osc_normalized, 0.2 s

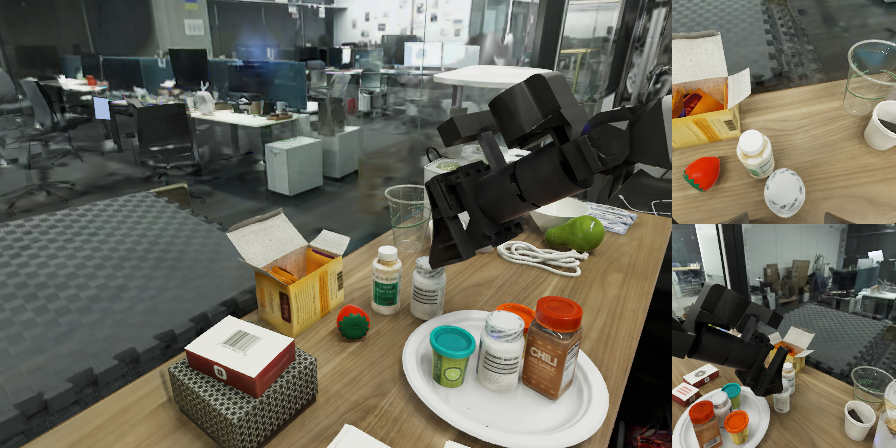R 549 -111 107, 78 -16 -60, -20 -98 0, 64. Camera 341 381 374, 59 -71 -39, -77 -63 -1

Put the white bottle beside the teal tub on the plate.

[0.097, -0.018, -0.088, 0.000, 0.000, 0.000, -0.74]
